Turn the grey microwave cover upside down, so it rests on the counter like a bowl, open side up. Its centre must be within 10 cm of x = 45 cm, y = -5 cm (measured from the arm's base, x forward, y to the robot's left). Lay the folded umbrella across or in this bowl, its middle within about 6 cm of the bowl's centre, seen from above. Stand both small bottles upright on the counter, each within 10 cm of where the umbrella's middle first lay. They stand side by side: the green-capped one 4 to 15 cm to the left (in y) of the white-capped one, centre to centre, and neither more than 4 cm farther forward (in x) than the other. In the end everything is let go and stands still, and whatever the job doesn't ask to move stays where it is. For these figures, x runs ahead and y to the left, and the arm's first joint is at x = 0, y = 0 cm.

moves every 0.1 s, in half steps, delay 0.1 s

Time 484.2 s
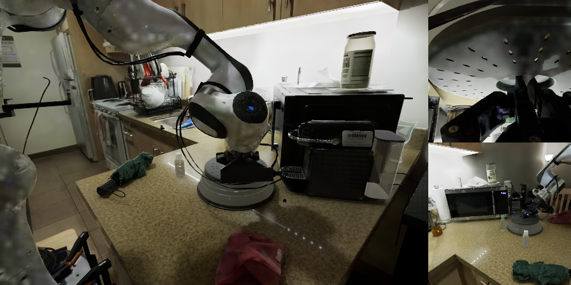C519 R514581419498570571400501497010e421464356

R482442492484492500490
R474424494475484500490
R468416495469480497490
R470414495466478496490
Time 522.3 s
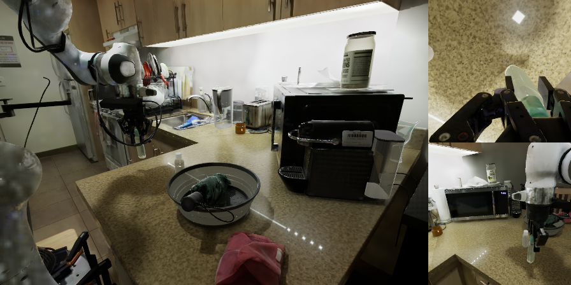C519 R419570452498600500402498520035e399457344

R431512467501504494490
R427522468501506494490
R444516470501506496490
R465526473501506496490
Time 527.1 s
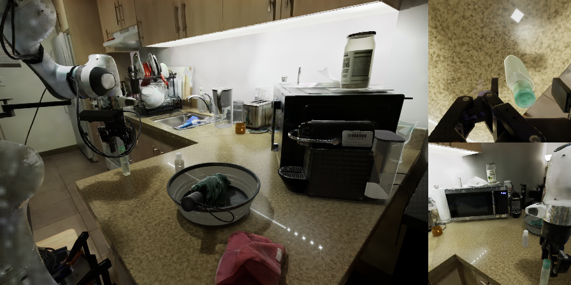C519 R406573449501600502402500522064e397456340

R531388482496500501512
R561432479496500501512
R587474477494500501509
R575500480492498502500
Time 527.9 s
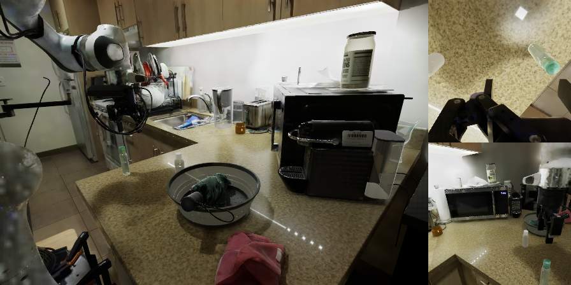C519 R423558445501600503403500525076e398455332

R580508489494494501500
R582508491494494501500
R594508490495494503500
R578508492495494503500
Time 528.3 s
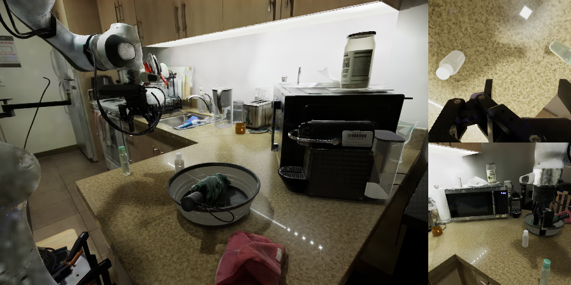C519 R435558444502600503403501525076e399455333

R581514493495494503500
R583522493495494503500
R588526491495494503500
R579524494495494503500
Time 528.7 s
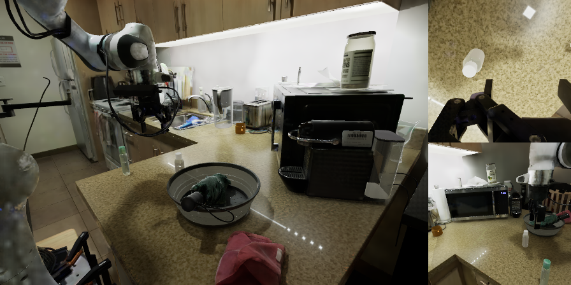C519 R446559442501600502403501525076e401456335

R571528497494494501500
R560528502496494501500
R552530504497492503500
R548528503499492502500
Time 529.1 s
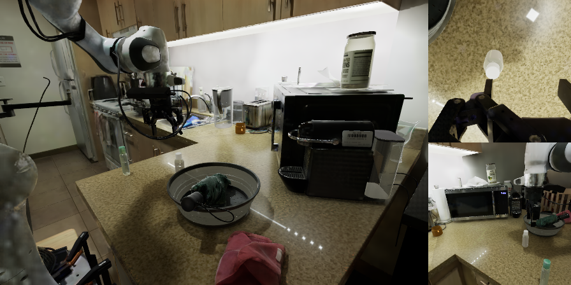C519 R454562440501600500403501525076e403456339

R544526504499494502500
R538524503
R534520504
R532520505
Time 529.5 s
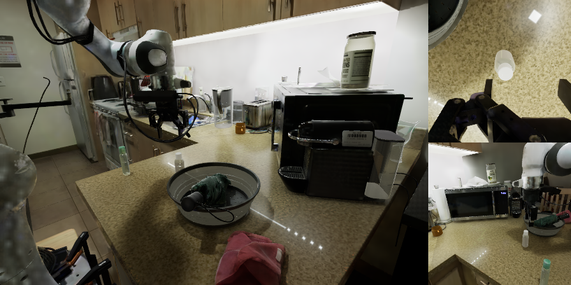C519 R459564440501600499403501524076e404456341

R530518505
R530518505
R526516504
R520514506
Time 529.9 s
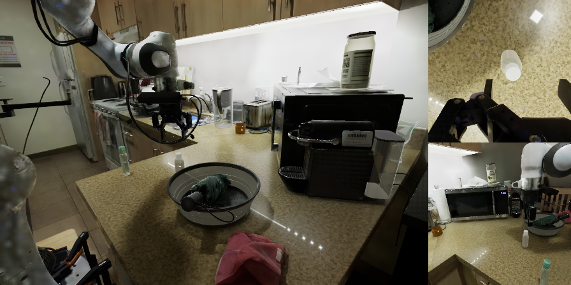C519 R461565440501600499403501524076e405457342

R516512506500494502500
R512512507500494502500
R512512505
R510510506
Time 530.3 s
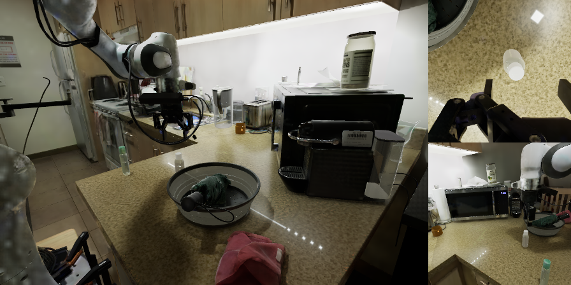C519 R462566440501600499403502523076e405457343

R507508504
R503504503
hold
hold
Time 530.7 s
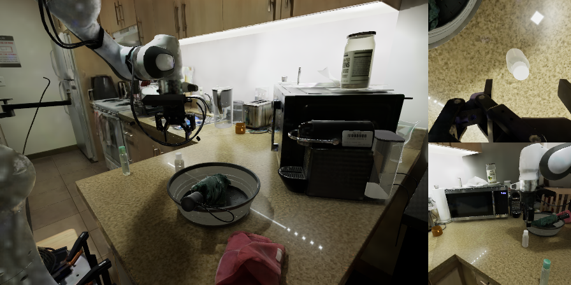C519 R464567440501600499402501521076e406457345

R496498501
R496498499
R498498499
R498498499
hold
hold
R498498499
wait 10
R498502499
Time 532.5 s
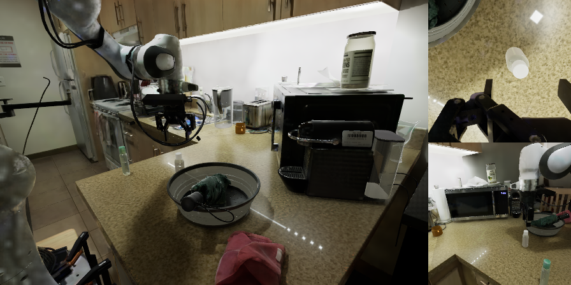C519 R463567441500600499402501522076e406457345

R497516497
R497532497
R498556499
R499578502
R501596504
R503606505
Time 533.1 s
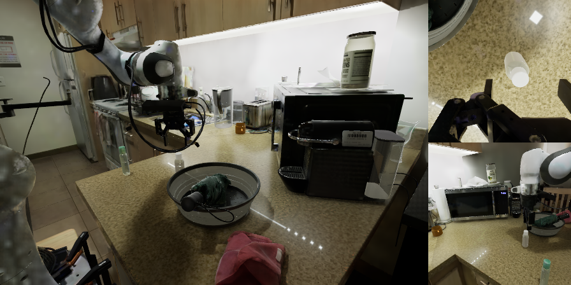C519 R462574439500600500403500522076e407458347

R504600507
R504588509
R506566509
R504550509
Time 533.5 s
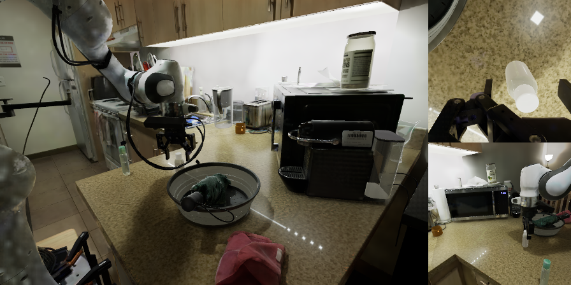C519 R462587439500600499403500523076e409460353

R504532509502498501460
R504520507502498501460
R504514507502498500460
R505510505502498500460
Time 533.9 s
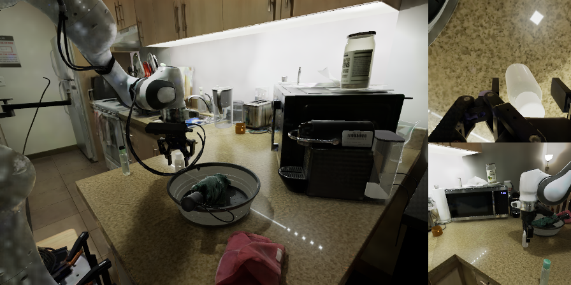C519 R462589440500600499403500523053e409460355

R505510505502498500460
R505512505502498500460
R503512503500500500464
R502512501500500500464
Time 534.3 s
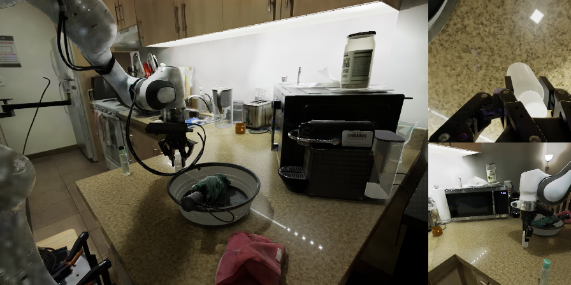C519 R463589440500600500403500522036e409460355

R502512501500500500464
R502512501
R502512501
R502512500
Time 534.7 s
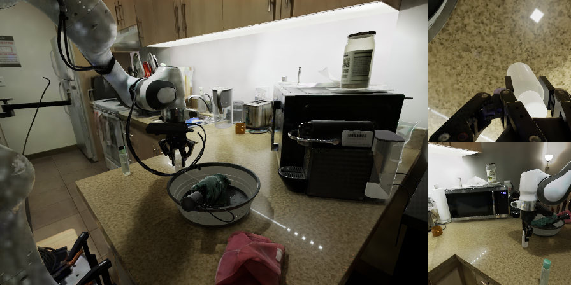C519 R463589440500600501403500522036e409460354

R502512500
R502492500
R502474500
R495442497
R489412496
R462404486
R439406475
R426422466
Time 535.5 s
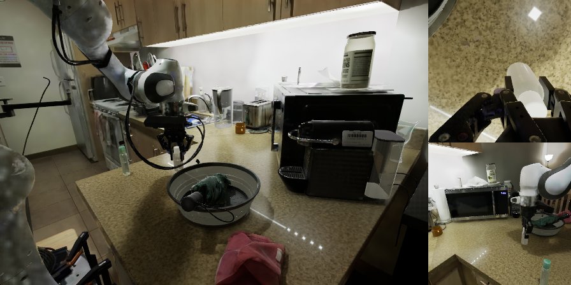C519 R460581442499600502402498521036e407459350

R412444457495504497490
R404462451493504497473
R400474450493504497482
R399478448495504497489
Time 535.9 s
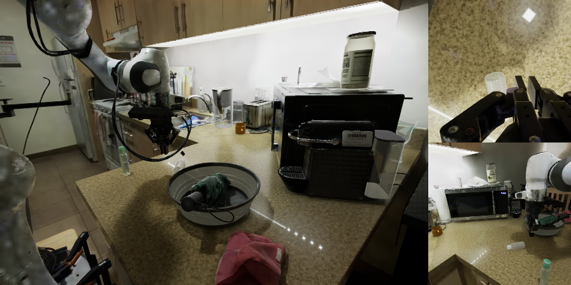C519 R447576439498600502402498520002e403457342

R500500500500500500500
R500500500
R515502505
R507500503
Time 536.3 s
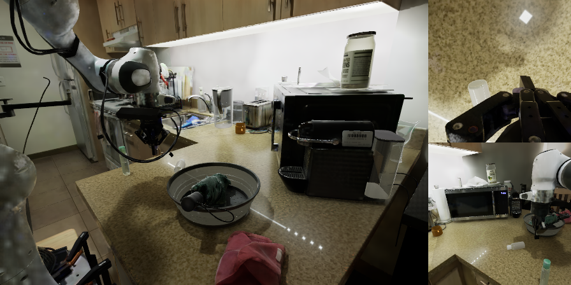C519 R443576437498600502402497520000e401456338

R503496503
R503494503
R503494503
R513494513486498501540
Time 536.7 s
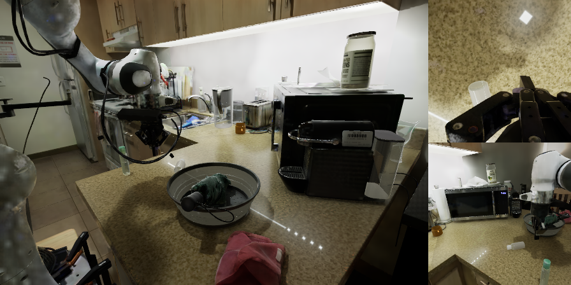C519 R443576437498600502402497520000e402456340

R526494523472494503540
R536494532456490504540
R549498540447488502540
R554502545443488501540
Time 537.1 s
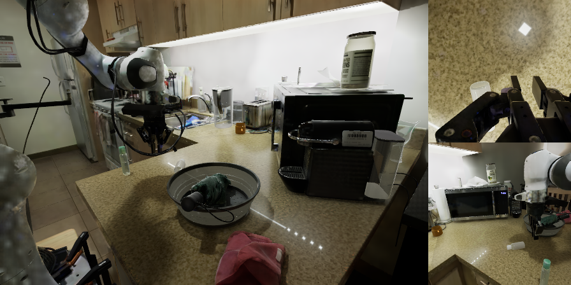C519 R445575440495599488402497517031e405459348

R555504549441488502540
R557504548439486502536
R557502548438486500527
R556498546442488499518
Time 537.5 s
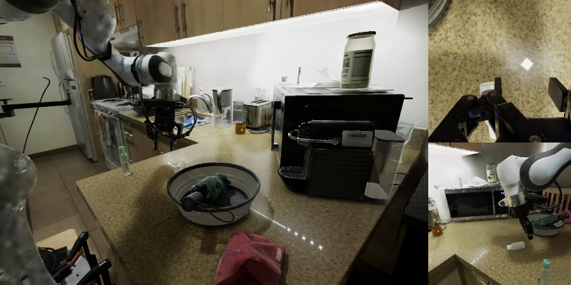C519 R451575445494592462401498512067e410467368

R552496545448488498509
R544494539456490498500
R536492529469494497500
R530488524472494496500
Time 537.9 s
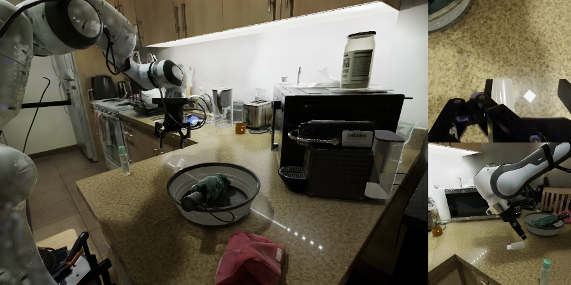C519 R456577450494583444400498507076e415480384

R529482518474494496500
R528480516474494494500
R528480516474496494500
R526484516474496494500
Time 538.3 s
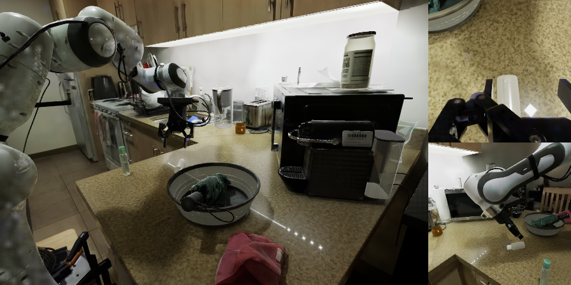C519 R458577452495577436400497505076e417489392

R526486514478496495500
R521488511484496494500
R518486506488498493500
R515482501490498492500
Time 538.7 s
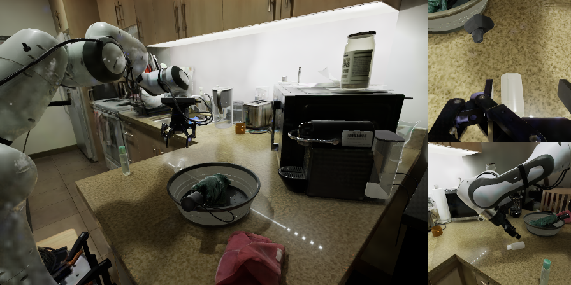C519 R460578454495573431400497504076e419497397

R514478497492498494500
R513478495492500494500
R511478493492500494500
R509484494494500493500
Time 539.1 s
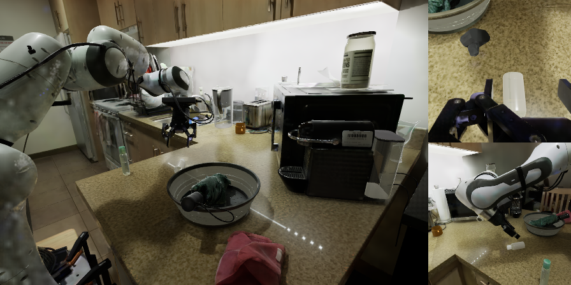C519 R461576454496571430400498503076e419499398

R507492496497500495500
R503498497
hold
hold
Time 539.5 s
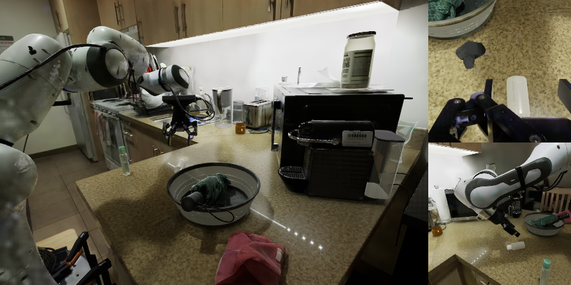C519 R462575454498570429400500503076e419499398

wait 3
R498516500
R498532500
R497556503
R497578505
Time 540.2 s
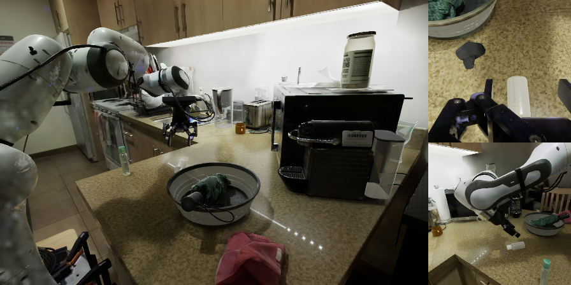C519 R462577453498569428400500503076e419501399

R497592507
R495598505
R493588504
R493576504
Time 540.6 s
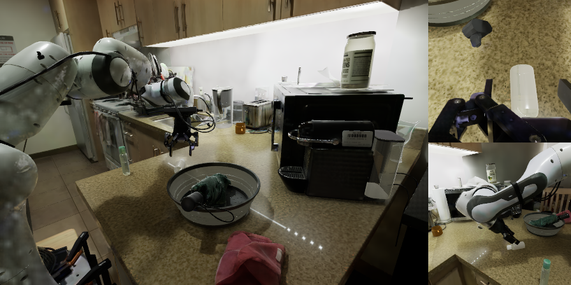C519 R462590454499569427400501502076e420505401

R491556504
R491542504506504501500
R489526507506504501460
R489516505507504503460
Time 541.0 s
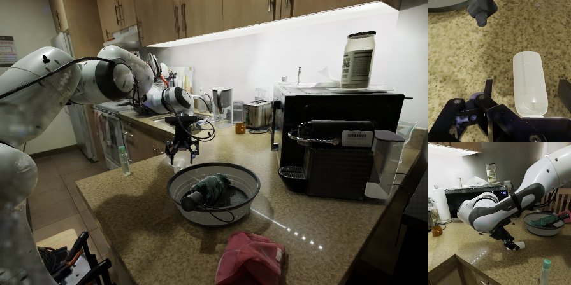C519 R463596453500568427400501502072e420508402

R489512505507504503460
R489512507507504503460
R489512505507504503460
R489510505507504503460
